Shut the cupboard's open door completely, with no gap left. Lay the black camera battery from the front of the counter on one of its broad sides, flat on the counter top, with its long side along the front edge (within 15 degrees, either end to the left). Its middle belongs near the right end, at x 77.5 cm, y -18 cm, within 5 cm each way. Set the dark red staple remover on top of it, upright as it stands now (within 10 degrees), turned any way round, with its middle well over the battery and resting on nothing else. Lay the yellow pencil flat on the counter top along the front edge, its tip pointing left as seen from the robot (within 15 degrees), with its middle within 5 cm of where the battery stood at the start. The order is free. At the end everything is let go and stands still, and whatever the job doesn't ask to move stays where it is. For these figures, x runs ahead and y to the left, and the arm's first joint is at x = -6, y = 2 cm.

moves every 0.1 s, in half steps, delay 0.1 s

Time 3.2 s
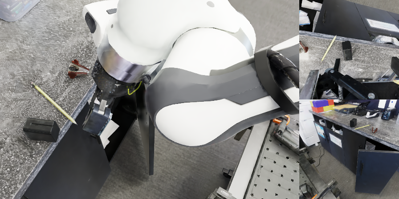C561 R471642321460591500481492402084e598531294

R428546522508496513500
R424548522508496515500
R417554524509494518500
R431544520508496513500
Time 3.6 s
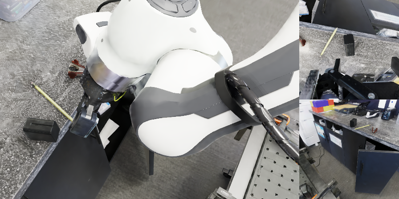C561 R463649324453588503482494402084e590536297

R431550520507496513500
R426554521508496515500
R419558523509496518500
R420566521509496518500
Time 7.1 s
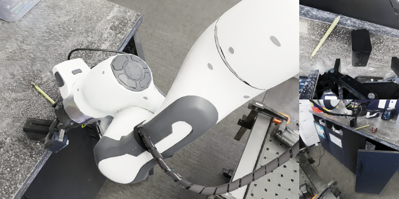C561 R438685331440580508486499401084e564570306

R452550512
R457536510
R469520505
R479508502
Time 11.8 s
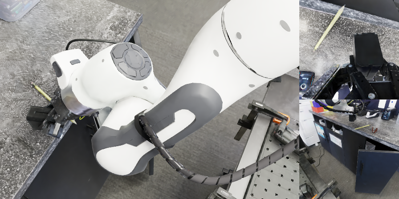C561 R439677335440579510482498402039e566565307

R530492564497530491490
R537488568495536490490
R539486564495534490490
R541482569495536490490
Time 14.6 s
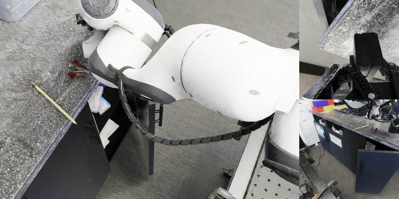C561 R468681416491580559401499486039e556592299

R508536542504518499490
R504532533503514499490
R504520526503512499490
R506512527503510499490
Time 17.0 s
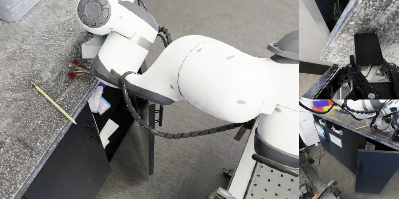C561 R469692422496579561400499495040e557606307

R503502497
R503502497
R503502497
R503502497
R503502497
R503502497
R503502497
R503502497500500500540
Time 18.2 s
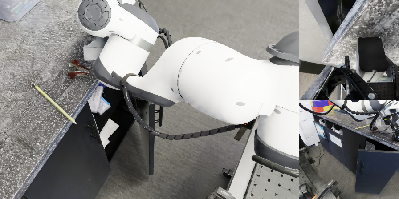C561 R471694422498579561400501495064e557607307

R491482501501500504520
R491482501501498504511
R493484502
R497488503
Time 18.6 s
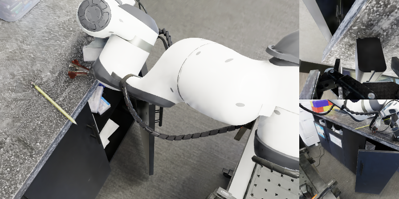C561 R470693422497579561400500495084e557607306

R502494501
hold
hold
R501504496
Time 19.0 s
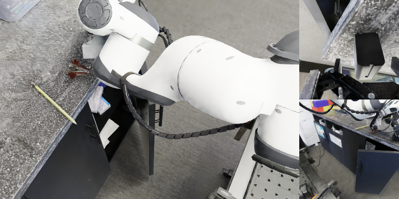C561 R470692422497579562400499496084e557606306

R499502497
hold
R498480487497502503500
R500458475494504506500
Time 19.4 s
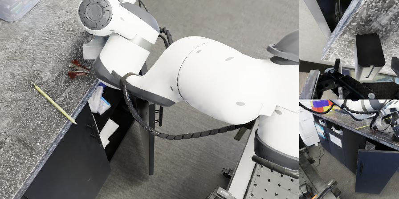C561 R470692422496579562400499495084e556604305

R505440464485514514500
R510432455476522522500
R517444459470530528500
R525460466465536531500
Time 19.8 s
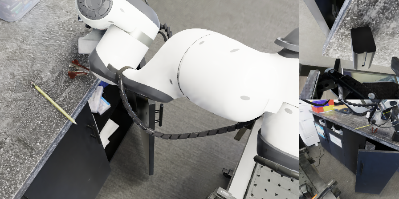C561 R469682418493582557400490502084e556596303

R531478474463540530500
R532488479463542532500
R528494486463542532500
R526494489463542532500
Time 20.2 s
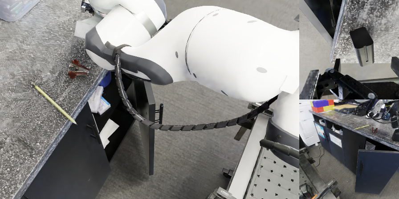C561 R473680415489588546405478521084e557587303

R523494493460542534500
R522492496460542534500
R519492500460542534500
R518492503462542534500
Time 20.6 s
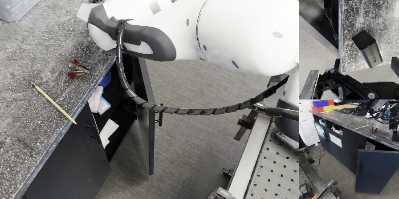C561 R476680414482593533415469542084e560581307

R517494505460542534500
R517494507460542534500
R515496511460542534500
R514496515460542534500
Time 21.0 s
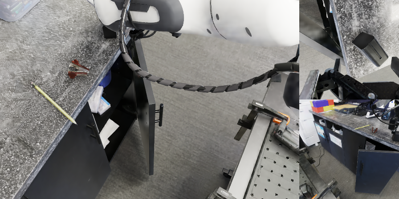C561 R478680415472594522429465561084e563577312

R513496519460542534500
R512498521458542533500
R511498524458542533500
R510498528458542533500
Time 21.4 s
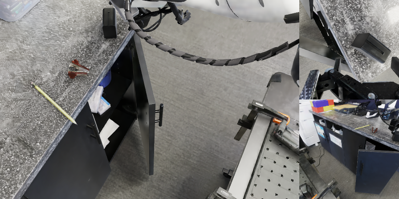C561 R480681416461591511447468578084e567575318

R508498534458542533500
R505500537458542533500
R503500539458540533500
R500500542460540536500
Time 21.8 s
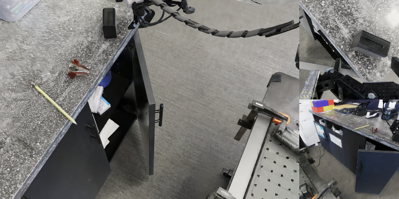C561 R482682418449586503466476591084e571575325

R497504543460540536500
R495508544458540535500
R494508540467532525500
R490512539475524519500
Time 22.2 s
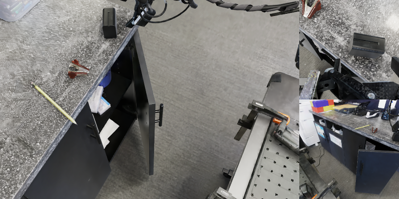C561 R481682420437578498483489598084e574576330

R487518536481520515500
R484524533481518513500
R484528533482516511500
R487528536481516513500
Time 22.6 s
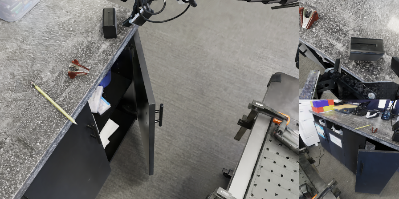C561 R479683420433574497489494599084e575577332

R490524539484514512500
R496520539489512509500
R499516537491512508500
R499514535492510506500
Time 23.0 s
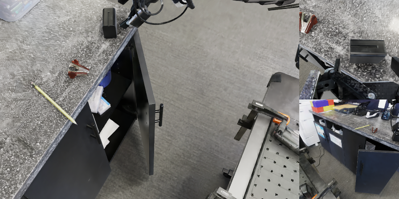C561 R478685420431572496491497600084e575580334

R500512534492510506500
R502512534492510504500
R503512532494508505500
R499504525
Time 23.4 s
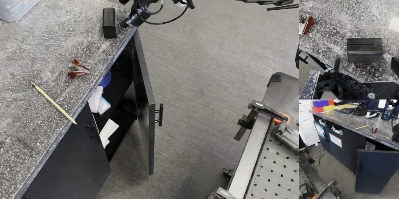C561 R479687422430571496495500600084e576582335

R493496515
R490492505
R492490500
R496494499
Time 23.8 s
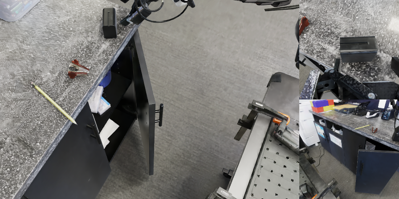C561 R478686425429570497496501600084e576584336

hold
R504502495
R506504495
R505504497
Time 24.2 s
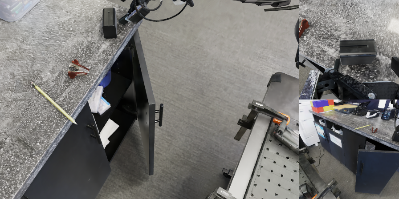C561 R477686425429570497496500600084e576584336

R505504497
R505502497
R505500497
R505500497
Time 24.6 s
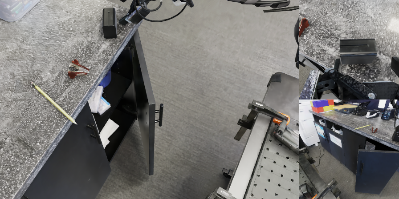C561 R478686425429570497496500600084e576584336

R503500497
R503498497
R501498498
R501496498
R501496498
R494502498500498500500
R488508498
R482514498
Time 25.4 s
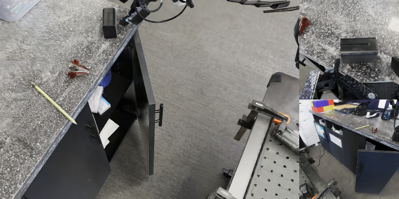C561 R478687424429571496496501600084e576585336

R477522499
R472528502
R467534506
R462536509
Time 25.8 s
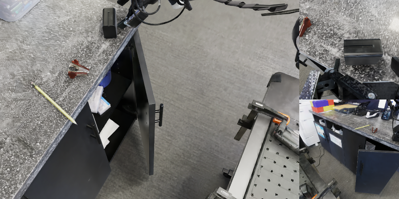C561 R476689422430571495495501600084e575586335

R461538511
R462536509
R463534510
R467528511
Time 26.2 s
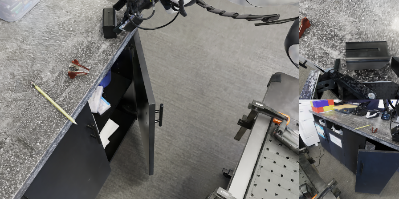C561 R472693421429571494495502600084e574591335

R473524513
R479516514
R485512514
R489508515
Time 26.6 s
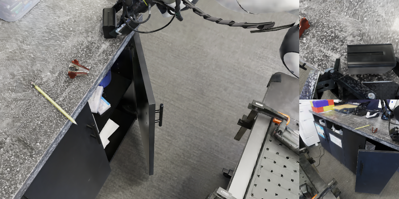C561 R470694420429570494494502600084e573594335

R491506514
R491506514504500499460
R491508514504500499460
R491508514504500499460
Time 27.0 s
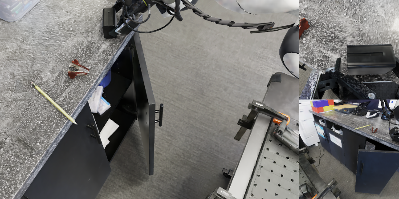C561 R470694421429570495494502600072e573595335

R492508512504500499460
R492510512503500499460
R495510511503500499460
R498510508
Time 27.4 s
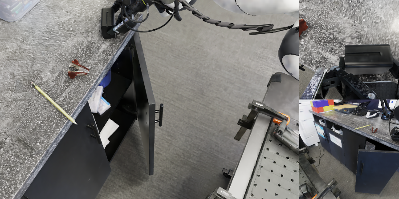C561 R469694422430571495494501600072e573596336

R500510506
R503510503
R506510500
R506496500500506500490
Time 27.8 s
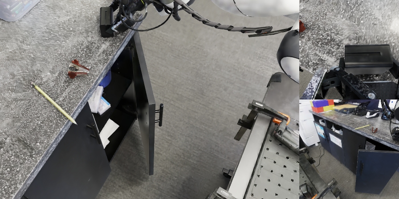C561 R468694422429571496495501600072e573598336

R507482498500512500490
R509474497500526500490
R511466493498536499490
R511462485498542499490
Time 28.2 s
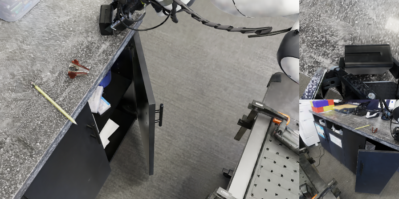C561 R468694425429571504504499600072e572597335

R512458476496544501490
R511454472495546503490
R513450473493546502490
R514446475493548502490
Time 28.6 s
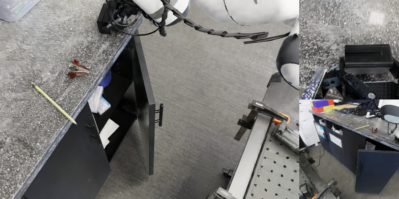C561 R468694425433571521527497596071e569593330

R513444477494548505490
R513448479494534505490
R514454481494520505490
R515458486492510504490
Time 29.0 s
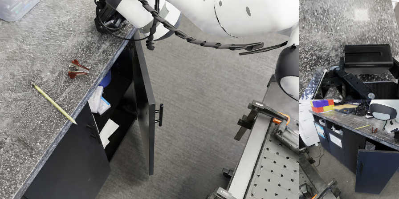C561 R468692423437571532543497590071e567591326

R518458491494506505490
R516458490494506505490
R514458490495504503490
R512460489
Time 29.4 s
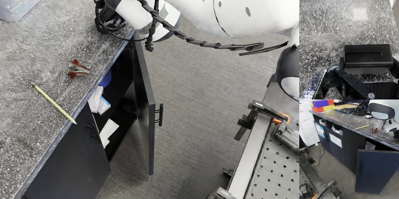C561 R469690424437571533546499589071e566589325

R510468488
R510482488
R510496488
R509508492
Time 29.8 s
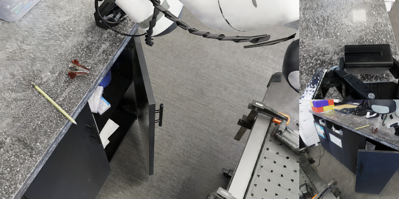C561 R469685423437571533547500588071e567585324

R505510497
R499508502
R496502505
R492500504
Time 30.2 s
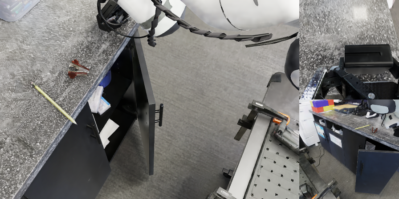C561 R471687422438572532546501589071e567584324

R492500504
R492500504
R492500504
R494500505
R494500505
R494500505
R496502505
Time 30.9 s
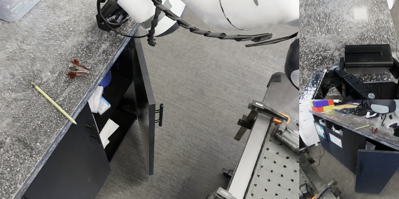C561 R470686422437571532546500589071e567584324

R497504503
R499506504
R499506504
R499506504
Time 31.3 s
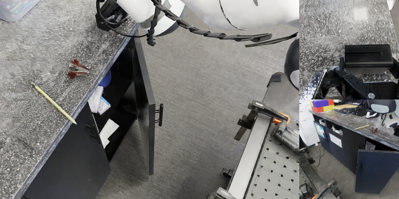C561 R470686422437571532546500589071e567584324

R501502504
hold
R501498503
R501498503
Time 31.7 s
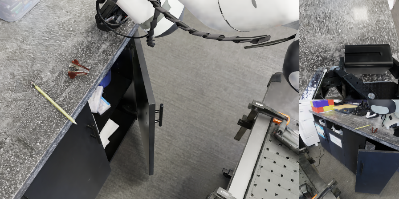C561 R470687422437571532546500589071e567585324

hold
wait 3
R503500499529468486490
R503500499557438472490
R503500499580412460490
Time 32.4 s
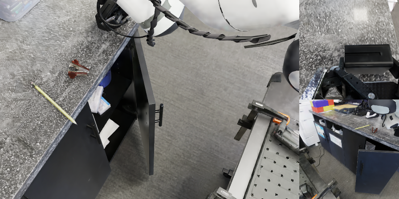C561 R470686422437571532535489593071e567585324

R502500501592400455490
R503500499597394453490
R501502498599392451490
R501500498597392451490
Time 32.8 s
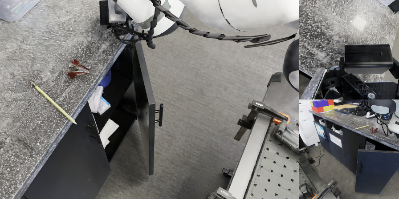C561 R470686423437571532481446582071e567585324

R501500498574420464490
R500500500574420464490
R500500500579414462490
R500498500586406458490
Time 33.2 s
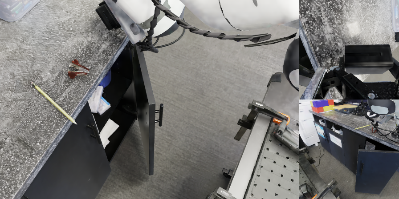C561 R469685423437571531439430538071e567585324

R500498500566430468490
R500498500569426467490
R500498500578416464490
R500498500586408460490
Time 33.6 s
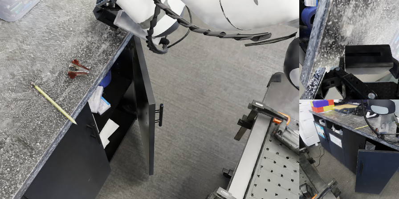C561 R468685422437571531423439483071e567585325

R500498500566428468490
R502498501571424468490
R500498500579414462490
R501498498591402457490
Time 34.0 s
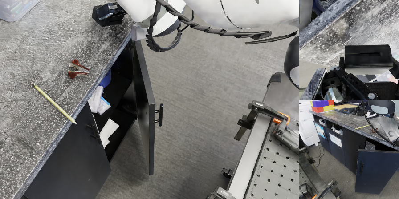C561 R468685422437571531431468435071e567585325

R501512498568426469490
R499524497541454481490
R500536500522478490490
R498542499512490495490
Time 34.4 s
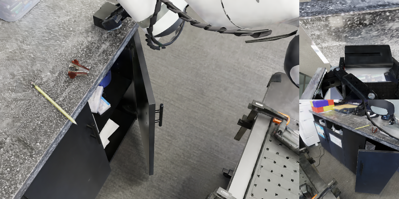C561 R469688421437572531452496412071e567586326

R496538499509494499490
R496532501506498500490
R497524503
R496520505
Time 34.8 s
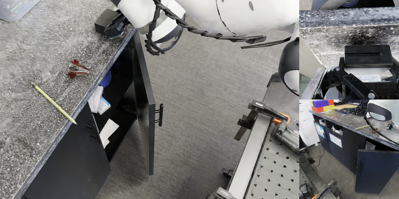C561 R469693421438572530454497411071e567590326

R496514505
R496512505
R499510504
R499510504
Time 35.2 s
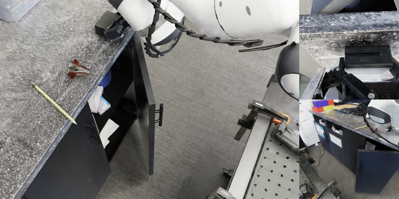C561 R468695421437572530454498411071e567593327

R499512502
R502514501
R503514499
R503514499
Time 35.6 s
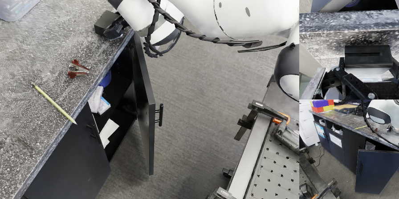C561 R468695422437571531454498411071e567593327

R503514497
R503514497
R505514497
R505512497
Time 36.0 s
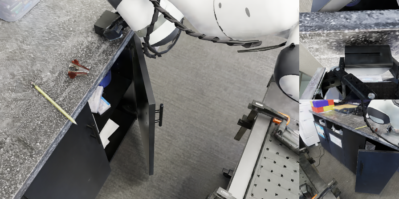C561 R468695422437571532454499411071e567594327

R505512497
R505512497
R505512497
R505512497
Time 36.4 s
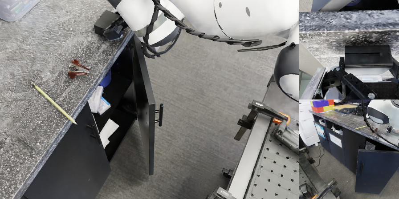C561 R468695422437570532454500411071e567594327

R505512497
R505512497
R505512497
R505512497498500499514
R505512497498500499513
R505512497498500499513
R503508497500498500507
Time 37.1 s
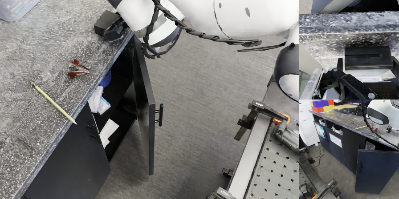C561 R469698421437571532454499411084e567595327

R496492501
R491478501
R491476503
R494482500
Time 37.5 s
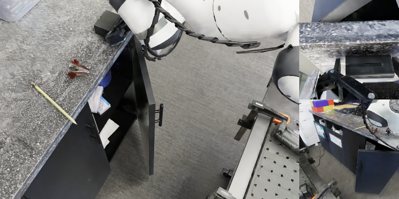C561 R468698422437571532454500411084e567596327

R499490497
R503494497
R504496495
R519482487
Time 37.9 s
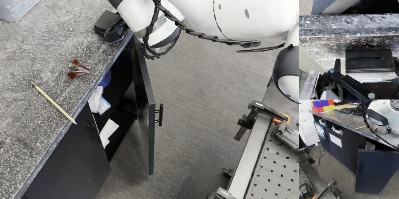C561 R468697422436570532454500411084e567594328

R536466478
R544436459497498495500
R548410442495494490500
R522400410493488481500
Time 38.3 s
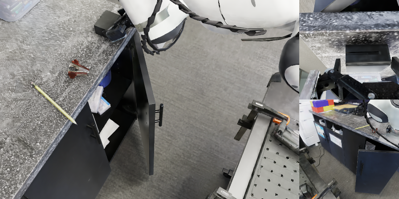C561 R470691420436570532455500411084e568587326

R500402385491480474500
R481434373490478472492
R478466376488480471492
R481490392489482469494
